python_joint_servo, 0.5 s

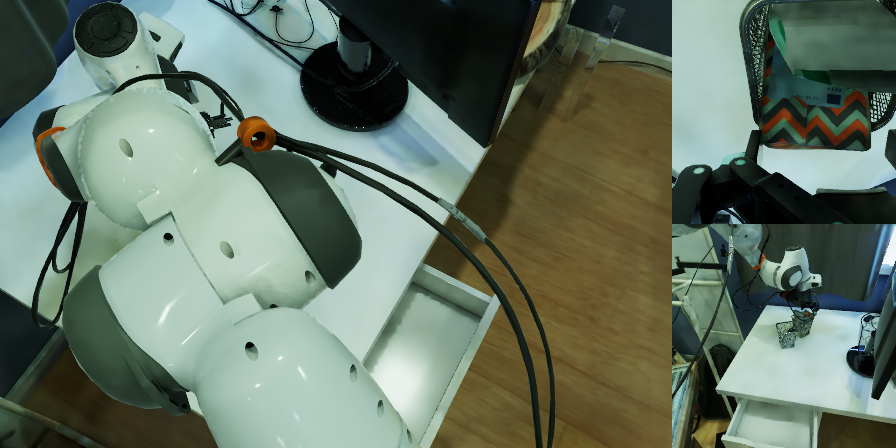R joints 44 51 -13 -87 11 156 8, 663 423 121, 32 13 -94, -36 93 0, 88. Camera 38 96 1051, 44 3 -90, 7 -100 0
arm.servo_j([0.774, 0.883, -0.226, -1.526, 0.191, 2.729, 0.133])
arm.gripper.move(0.088)

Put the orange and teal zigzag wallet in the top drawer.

arm.servo_j([0.777, 0.879, -0.230, -1.531, 0.191, 2.724, 0.132])
